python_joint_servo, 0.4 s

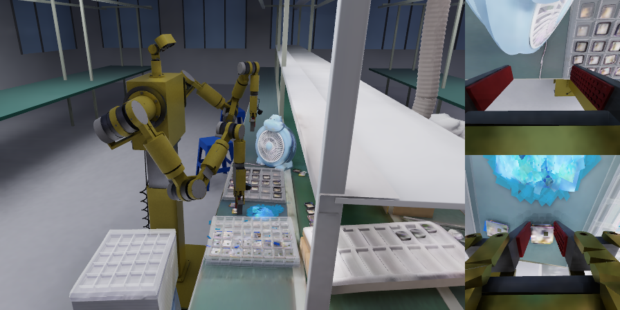R joints -63 96 -148 103 23 -122 -126, 379 -176 29, -1 -1 -100, 25 -97 1, 36. L joints -138 -71 116 -116 -59 143 -57, 406 426 218, -2 0 -100, -1 -100 0, 83. Camera 492 -1495 761, -10 93 -34, 99 11 0
right.servo_j([-1.099, 1.682, -2.581, 1.804, 0.404, -2.125, -2.192])
right.gripper.move(0.036)
left.servo_j([-2.404, -1.247, 2.023, -2.017, -1.029, 2.490, -0.995])
left.gripper.move(0.083)

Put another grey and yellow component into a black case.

right.servo_j([-1.055, 1.705, -2.554, 1.792, 0.429, -2.151, -2.190])
right.gripper.move(0.032)
